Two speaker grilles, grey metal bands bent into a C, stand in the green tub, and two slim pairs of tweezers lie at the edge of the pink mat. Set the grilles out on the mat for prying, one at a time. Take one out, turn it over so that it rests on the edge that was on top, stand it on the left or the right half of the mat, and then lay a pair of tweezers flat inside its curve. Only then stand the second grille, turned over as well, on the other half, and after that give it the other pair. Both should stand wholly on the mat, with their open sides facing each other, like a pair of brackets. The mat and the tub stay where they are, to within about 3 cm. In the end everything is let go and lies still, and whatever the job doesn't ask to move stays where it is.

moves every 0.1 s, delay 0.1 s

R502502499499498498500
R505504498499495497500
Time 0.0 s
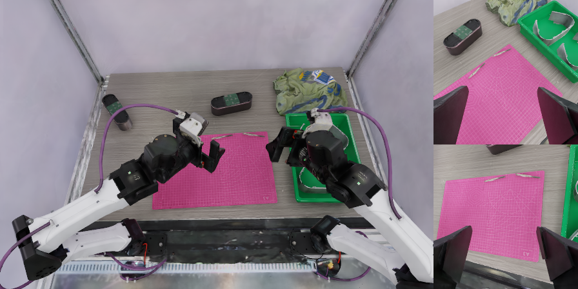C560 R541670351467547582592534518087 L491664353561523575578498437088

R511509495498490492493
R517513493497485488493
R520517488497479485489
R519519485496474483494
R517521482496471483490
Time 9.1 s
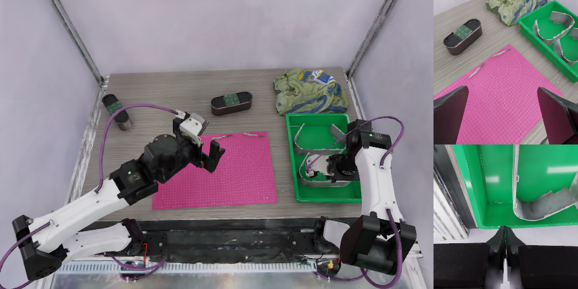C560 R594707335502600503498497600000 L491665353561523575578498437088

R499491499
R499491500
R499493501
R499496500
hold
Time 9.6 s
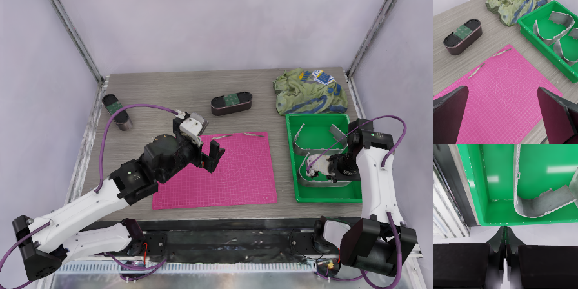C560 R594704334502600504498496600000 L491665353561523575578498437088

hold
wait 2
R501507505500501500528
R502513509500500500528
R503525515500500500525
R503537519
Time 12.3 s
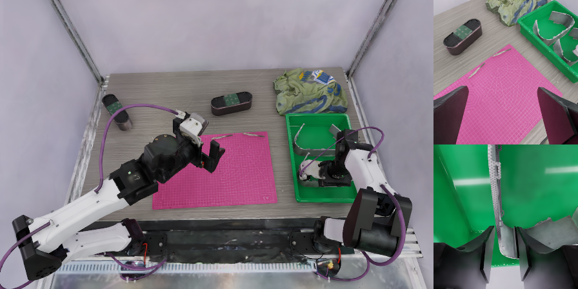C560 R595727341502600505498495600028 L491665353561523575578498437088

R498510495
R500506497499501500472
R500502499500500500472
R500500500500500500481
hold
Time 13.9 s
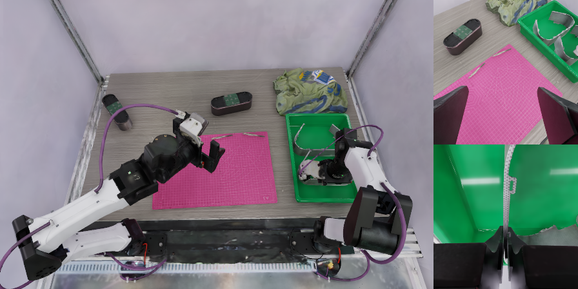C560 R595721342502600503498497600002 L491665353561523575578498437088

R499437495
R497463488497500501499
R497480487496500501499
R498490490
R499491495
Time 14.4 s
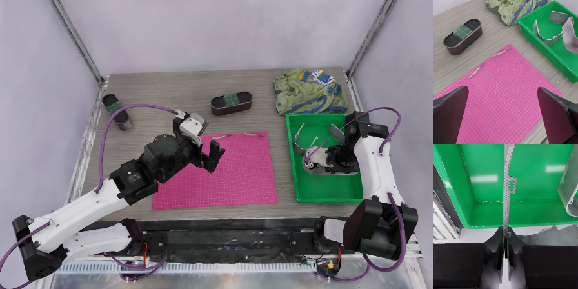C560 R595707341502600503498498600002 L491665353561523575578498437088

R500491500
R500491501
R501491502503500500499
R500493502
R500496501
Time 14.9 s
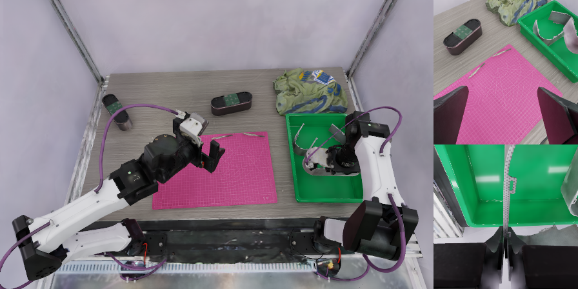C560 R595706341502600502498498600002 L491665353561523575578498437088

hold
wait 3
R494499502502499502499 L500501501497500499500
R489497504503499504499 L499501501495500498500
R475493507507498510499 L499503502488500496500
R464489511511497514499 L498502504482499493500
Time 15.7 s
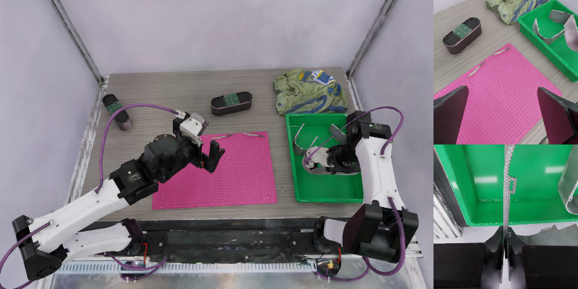C560 R594704341501600504498496600002 L491666353561525575578497437088

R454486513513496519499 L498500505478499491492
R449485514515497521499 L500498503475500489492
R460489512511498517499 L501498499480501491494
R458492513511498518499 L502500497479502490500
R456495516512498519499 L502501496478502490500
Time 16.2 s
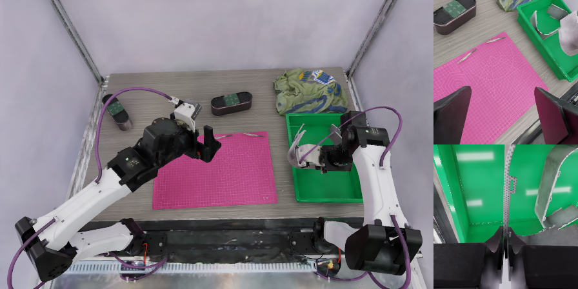C560 R580700343483597517494482598002 L489668357561537570579477443080

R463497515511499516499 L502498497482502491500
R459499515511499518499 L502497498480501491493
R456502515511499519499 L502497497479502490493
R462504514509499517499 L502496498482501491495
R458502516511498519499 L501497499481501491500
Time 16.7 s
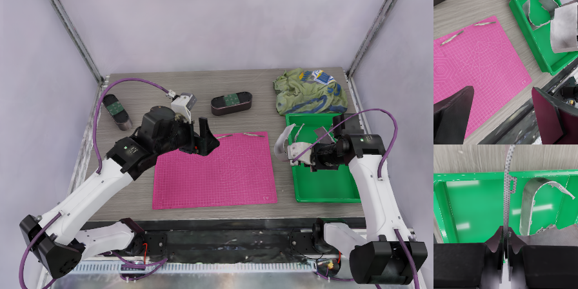C560 R567697346466590529495468595002 L488670358564547561577458452074

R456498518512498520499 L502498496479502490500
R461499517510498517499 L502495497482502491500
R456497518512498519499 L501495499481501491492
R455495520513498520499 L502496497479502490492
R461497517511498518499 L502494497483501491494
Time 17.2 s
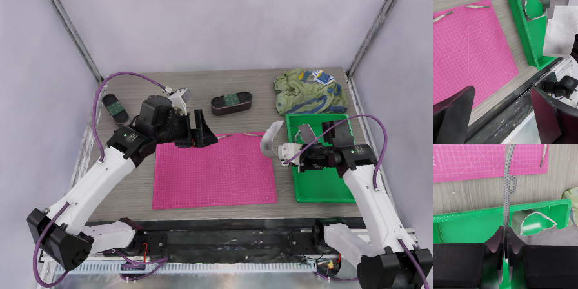C560 R553697350449577537499456590002 L488672359568554549573441465066

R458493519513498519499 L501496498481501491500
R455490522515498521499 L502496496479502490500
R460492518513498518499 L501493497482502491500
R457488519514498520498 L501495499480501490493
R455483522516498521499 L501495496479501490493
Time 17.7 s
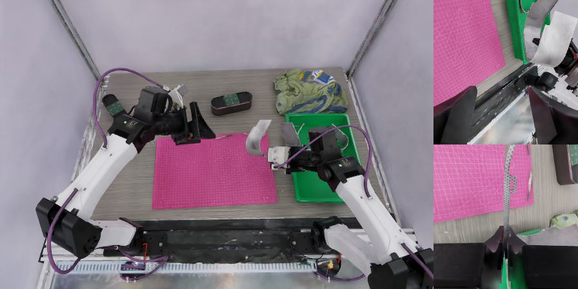C560 R540697353436563543504446584003 L487674360571559538568430480064

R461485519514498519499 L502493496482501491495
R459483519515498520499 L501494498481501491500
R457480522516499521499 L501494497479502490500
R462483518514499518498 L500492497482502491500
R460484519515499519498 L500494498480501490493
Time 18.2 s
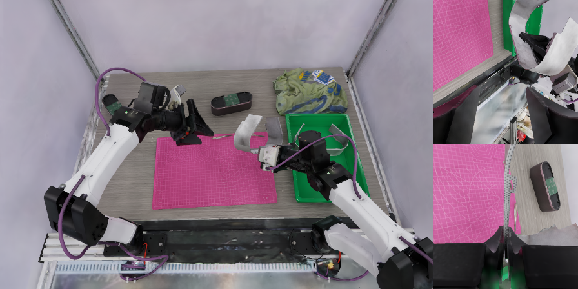C560 R527695356424546546510438578003 L487675361575560528563422496059

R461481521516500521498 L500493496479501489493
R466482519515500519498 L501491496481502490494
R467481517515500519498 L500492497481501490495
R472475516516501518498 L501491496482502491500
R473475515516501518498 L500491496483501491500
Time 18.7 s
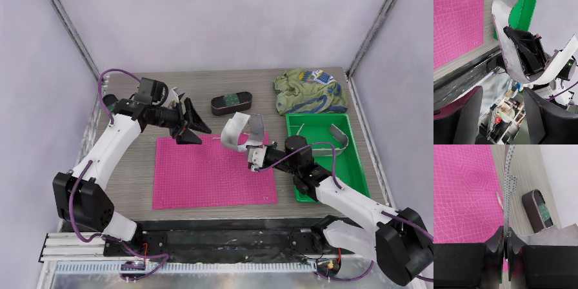C560 R514695360416529547517433572003 L486677362580558516557419513050

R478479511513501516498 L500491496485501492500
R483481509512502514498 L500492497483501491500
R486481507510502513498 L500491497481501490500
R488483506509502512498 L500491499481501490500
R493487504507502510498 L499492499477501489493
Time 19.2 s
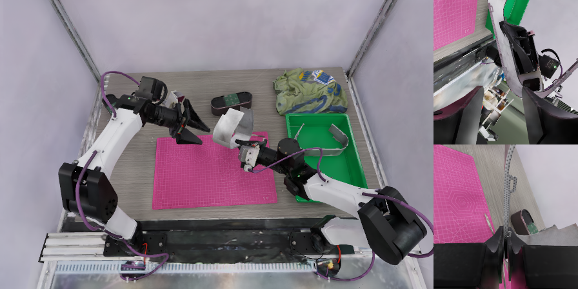C560 R506691363413514547524429566003 L486678363583555507551419528049

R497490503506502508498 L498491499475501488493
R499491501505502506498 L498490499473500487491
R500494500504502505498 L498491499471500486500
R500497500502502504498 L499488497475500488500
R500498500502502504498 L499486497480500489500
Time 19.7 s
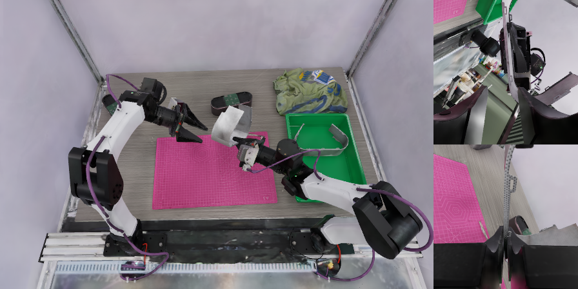C560 R505689364413509548527427563003 L485680364588548495544425549038

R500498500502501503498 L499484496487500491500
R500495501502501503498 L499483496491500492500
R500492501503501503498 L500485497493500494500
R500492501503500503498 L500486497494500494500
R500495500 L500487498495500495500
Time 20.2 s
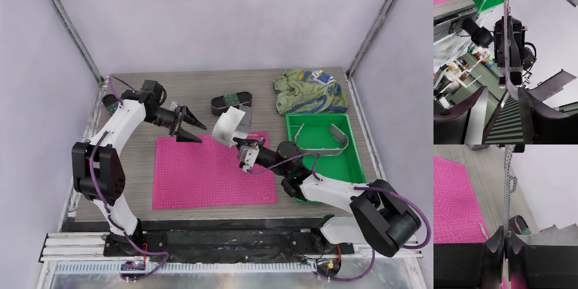C560 R505689364413505549530427561003 L485679363590543490541429557038

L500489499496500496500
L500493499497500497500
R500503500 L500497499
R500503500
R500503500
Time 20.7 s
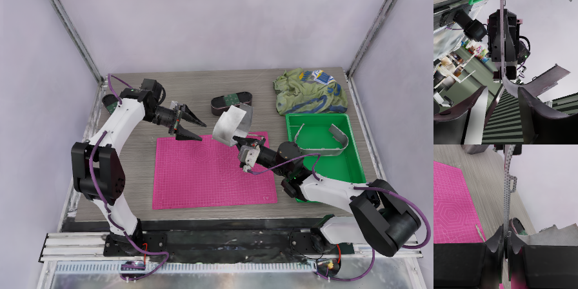C560 R505688364413504549531427561003 L485676363592539489537429559038

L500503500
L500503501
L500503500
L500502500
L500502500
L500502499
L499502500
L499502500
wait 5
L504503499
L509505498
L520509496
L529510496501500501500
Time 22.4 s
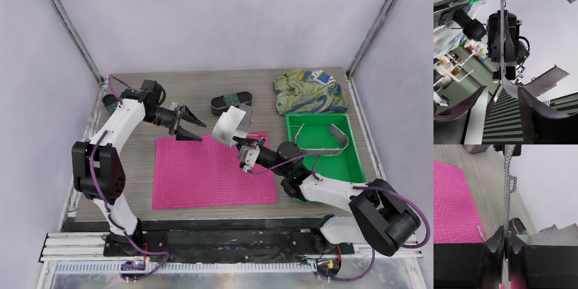C560 R505688364413504549531427561003 L485678363592538488537430561038

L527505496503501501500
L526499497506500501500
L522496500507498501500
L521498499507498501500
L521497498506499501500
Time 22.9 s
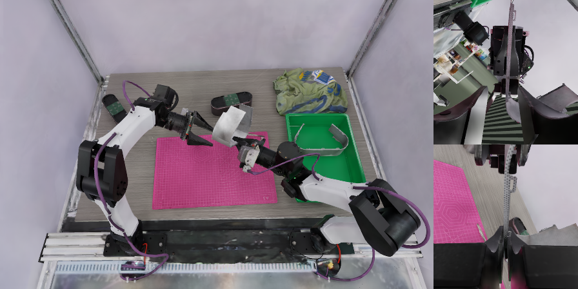C560 R505688364413505549531427561003 L494683361591539486539433563038

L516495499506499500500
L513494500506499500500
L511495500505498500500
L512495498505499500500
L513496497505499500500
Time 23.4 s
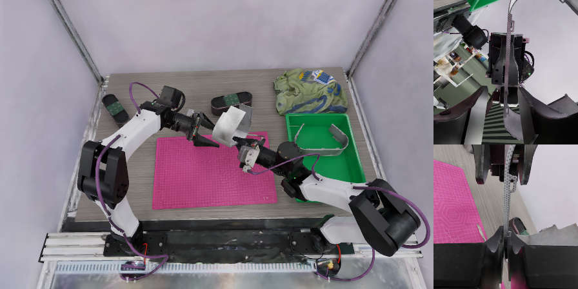C560 R505688364413505549531427561003 L499685361591540486539433563038

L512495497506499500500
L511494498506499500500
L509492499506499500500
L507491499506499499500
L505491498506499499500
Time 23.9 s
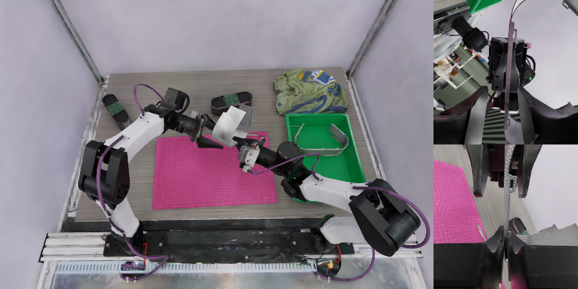C560 R505688364413505549531427561003 L501686361591540486539433563038

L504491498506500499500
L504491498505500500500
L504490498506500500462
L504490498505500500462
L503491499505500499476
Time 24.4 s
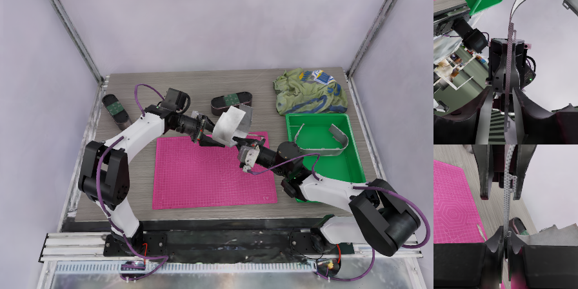C560 R504688363412505548530427562003 L502685361590541488539431561003

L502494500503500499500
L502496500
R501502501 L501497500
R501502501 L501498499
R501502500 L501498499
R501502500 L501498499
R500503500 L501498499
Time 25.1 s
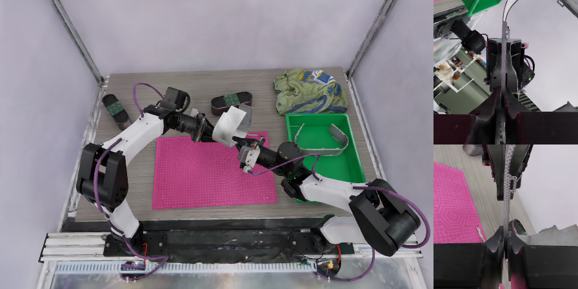C560 R504688363412503548531427561003 L502684361591541489539430560002

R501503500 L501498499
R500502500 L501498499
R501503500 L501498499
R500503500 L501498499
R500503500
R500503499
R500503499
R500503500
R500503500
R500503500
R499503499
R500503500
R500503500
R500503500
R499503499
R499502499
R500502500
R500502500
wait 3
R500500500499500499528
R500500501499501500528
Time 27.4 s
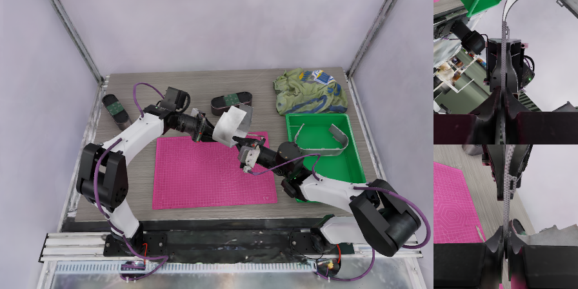C560 R504688363413504549531427561004 L502684361591541489539430560002

R500499500500500500525
R499486502504500504500 L495501504
R499485502505500504500 L494502506
R499485501505500504500 L495502505
R498485501505500504500 L496502504
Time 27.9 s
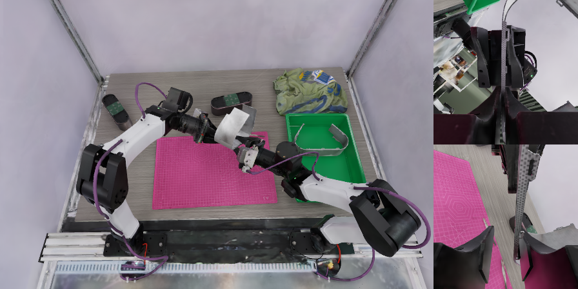C560 R505692363413510549528429564030 L504683359591540488540429558002

R506486497504500504500 L495503505
R513487493504500503500 L495504506
R527490488502500501500 L491506505500499504499
R538496483500500499500 L488508504501500506499
R534504484498500497500 L489510502500500506499
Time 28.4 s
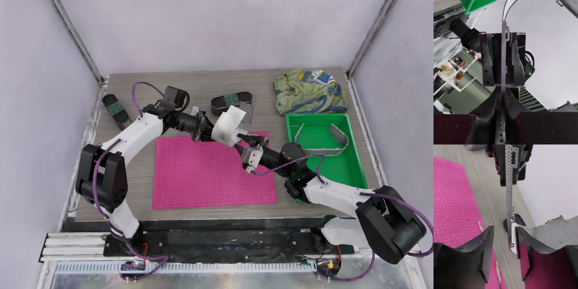C560 R509687362414505550531427561030 L502682361591539489538427556002

R533516487492499491500 L484519499502500512499
R532526492486499485500 L480527496504501517499
R538533498481500479500 L474532495508501523499
R539529501481500477500 L470536495511501527499
R537525500480499477500 L467540493512501530499
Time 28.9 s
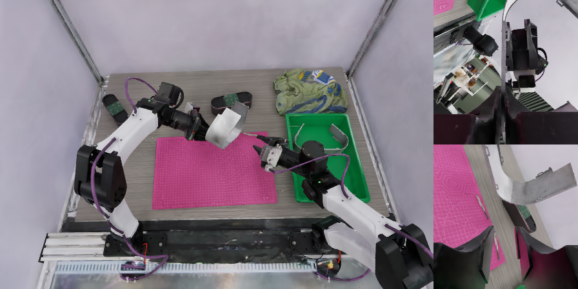C560 R524688362418517554528430566030 L496683361588548492545425548002

R537529497479498476500 L465539491513501531499
R538533495477498476500 L463537491514501531499
R538534494477498476500 L462536491514501531499
R539534493477498476500 L461538491513501532499
R539531492478497477500 L460542490512501532499
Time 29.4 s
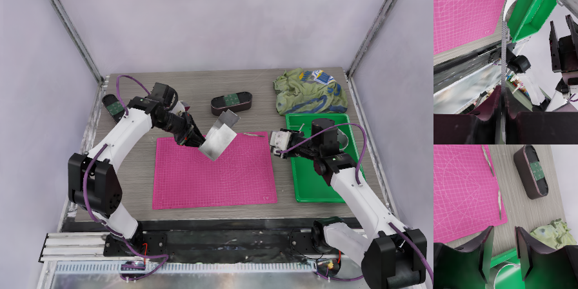C560 R541695367431552550515442580030 L485691360571571505567431529002

R541528494478498477500 L458545489511500533499
R543526494479499477500 L458546489511500533499
R543524494479499477500 L458544490512500533499
R544523493479499477500 L458542491513501533499
R544522494479499477500 L460540493514501533499
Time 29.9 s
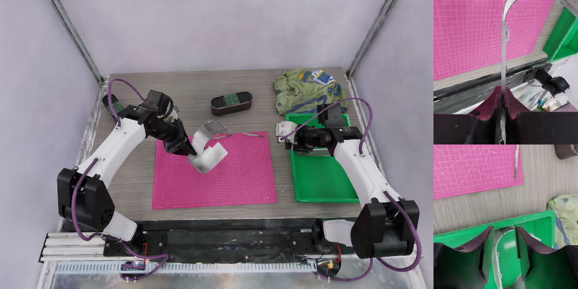C560 R554701370446575538506458591030 L474699358551584517582447519002

R546521494479500477500 L459539495514501533499
R546520493479500477500 L458537498515500532499
R547519493479500477500 L457536499516500532499
R545517493479500477500 L457535499516500532499
R545516493479500478500 L457533500517500532499
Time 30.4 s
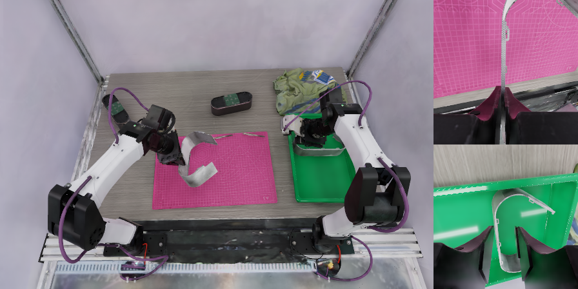C560 R569708373469593521502478598030 L463708355527591531595469507002

R536512491482499482500 L458533501517499531499
R530509489485499486500 L458534503516498531499
R519504487489498491500 L465535504513497526499
R511501487492498494500 L472533506510497521499
R506500489494497497500 L477530507507496516499
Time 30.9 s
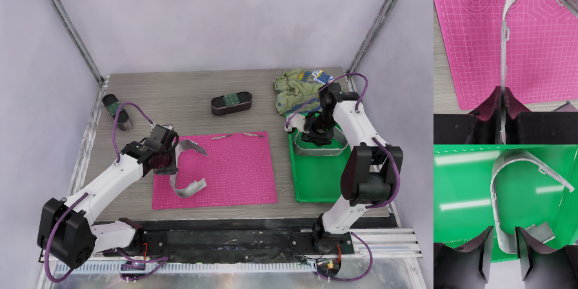C560 R580712374487599509502491600030 L454717352507589546600492500002

R504500490494497498500 L481522507506496513499
R502500490495497499500 L484519506505496511499
R502500491495497500500 L486519505503496510499
R501501492495497500500 L486521502502496510499
R501501494497498500500 L486521501501496510499
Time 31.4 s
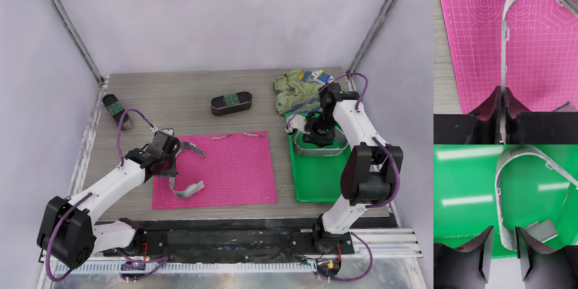C560 R581712373489599506501494600030 L452722354504586550600496500002

R500501496 L486522500500496510499
R500500498 L486522499500496510499
L486522498499496510499
L485520498499496510499
L485517498499496510499
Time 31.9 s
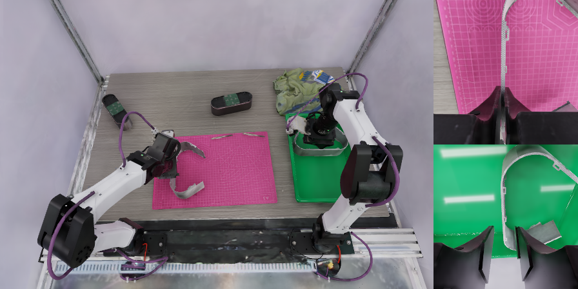C560 R581712372489599503499497600030 L452725355504586551600495500002

L485516498499496510499
L485515497499496510499
L484516497499496511499
L484516496499496511499
L485514496499497510499
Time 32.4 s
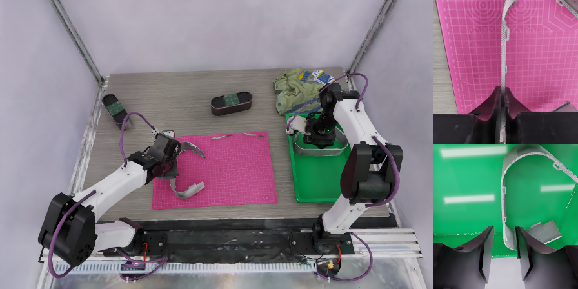C560 R581712372489599503499497600030 L451727354502586551600498500002

L488507499500497507499
L491502501501497505499
L491502501501497504499
L494501500500498503499
L496501500
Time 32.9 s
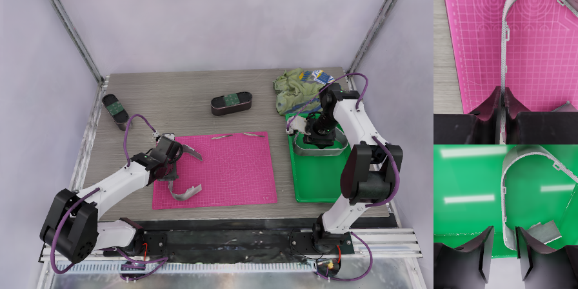C560 R581712372489599503499497600030 L449729354497586551600503502002

L497501499
L497501499
L498501499
L498501499
L498501499
L498501499
L499501498
L499501498
L499501498
L498500499
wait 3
L499500499500500501528
L499500499500500501528
L501500499500500500524
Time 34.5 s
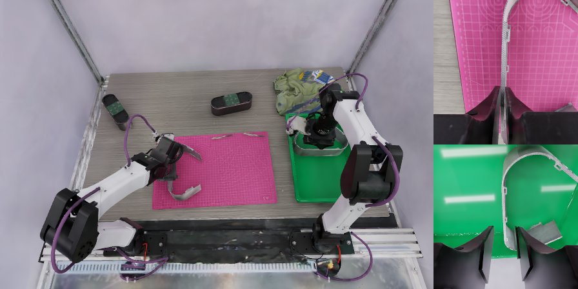C560 R581712371489599503499497600030 L447729354493586551600506503017

L506497502501501497500
L508497503501501496500
L508497503501501495500
L507497503501501496500
L507489503501501496500
L507480503502502496500
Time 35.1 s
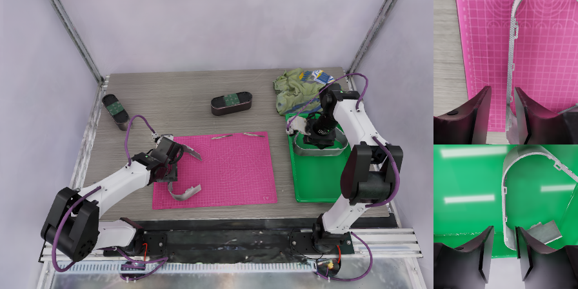C560 R581712371489599503499497600030 L447730353492587549600508503029

L508465505502505497500
L508452507501508498500
L515456512500516500500
L519469514498522502500
L524487517495527504500
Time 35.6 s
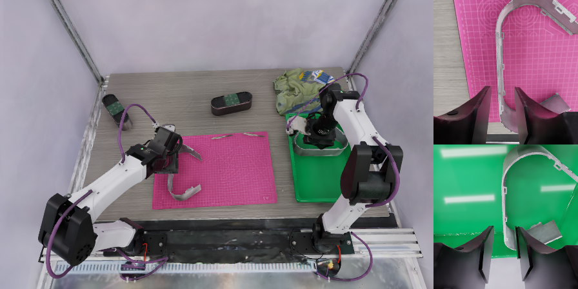C560 R581712371489599503499497600030 L451717357499585553600504496029

L529498521494529505500
L534500526495531504500
L537497529497532503500
L540495531498533502500
L541494533499533501500
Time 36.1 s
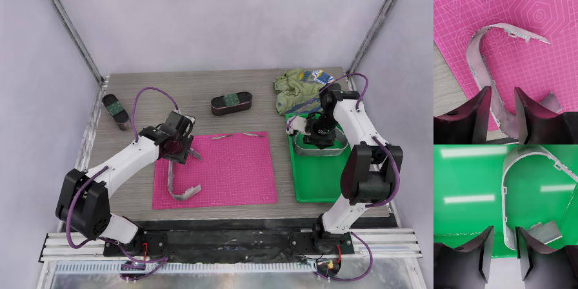C560 R581712371489599503499497600030 L460717366509589545593509465029

L541495532499533501505
L540496529498533502505
L539498527497533502505
L539500526497533502500
L537507523496533502500
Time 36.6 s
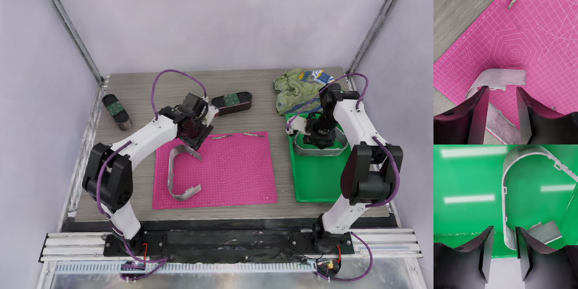C560 R581712371489599503499497600030 L475716380521590539575511434035

L536511521496533502500
L535516520495534503500
L535518520495534502500
L534518518495532502500
L529517513495529501500
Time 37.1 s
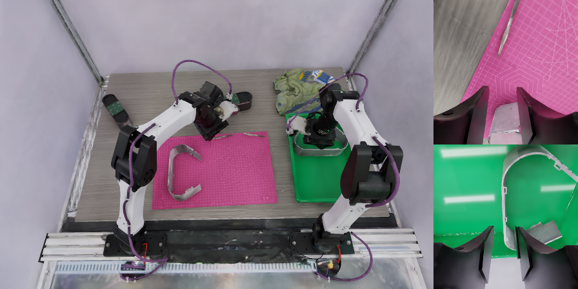C560 R581712371489599503499497600030 L488722392529592527547511412035

L524513507496525501500
L519512502496520500500
L515511499496516500500
L512511498497512499500
L511511497497510499500
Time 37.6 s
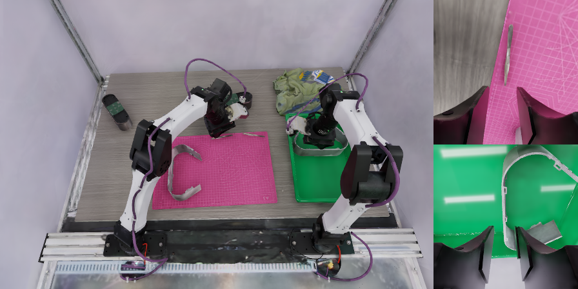C560 R581712371489599503499497600030 L494728397532593518525510404035

L510510497497508499500
L511506497497506498500
L510506497497505498500
L509507495497504498500
L508508495497504498500
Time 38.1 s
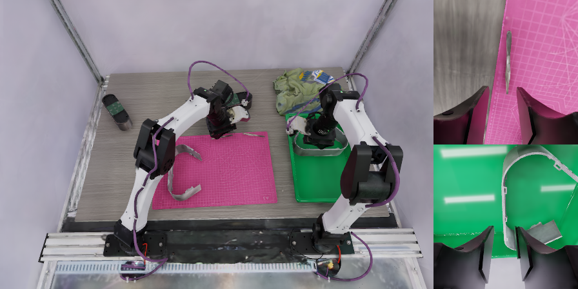C560 R581712371489599503499497600030 L495731398531594515519509402035

L508507495498503497500
L508506495498503497500
L508506495498503497500
L507505494497503498500
L507505494497502498500
